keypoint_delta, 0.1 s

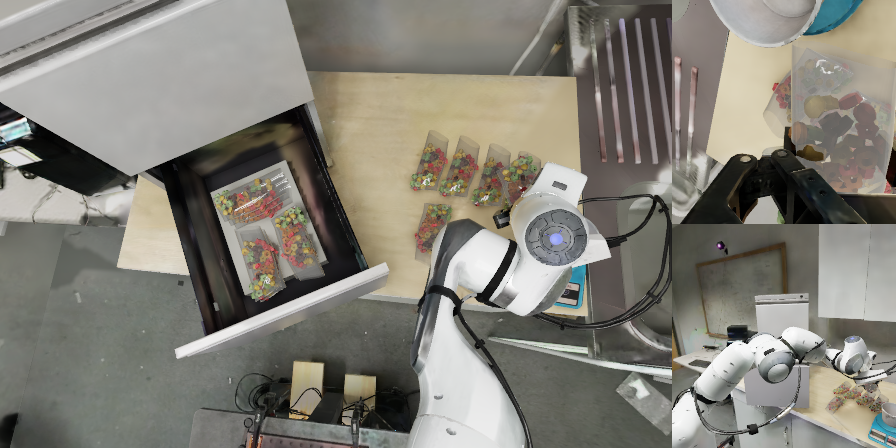R 315 778 231, 27 88 40, -90 38 -22, 60. Camera 952, -11 96 25, 99 11 0

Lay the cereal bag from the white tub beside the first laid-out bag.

R493504494487525468474497499
